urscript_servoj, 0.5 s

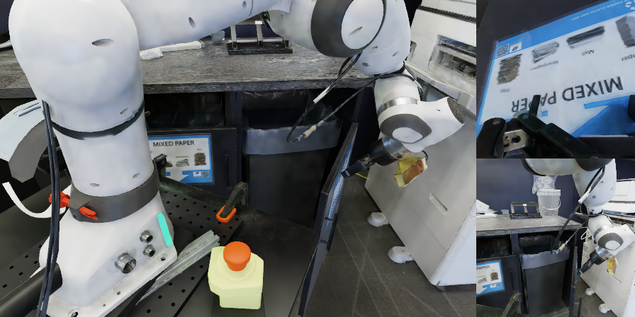R joints -35 74 3 -67 40 124 -130, 627 -264 -227, 20 55 -81, -93 36 2, 88. Camera -225 -334 339, 72 41 -56, 49 -87 0
servoj([-0.6105, 1.2861, 0.0532, -1.1616, 0.6970, 2.1584, -2.2711])
rq_move(0)

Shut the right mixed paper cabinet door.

servoj([-0.5500, 1.1205, 0.1599, -1.5325, 0.8964, 2.4849, -2.2973])
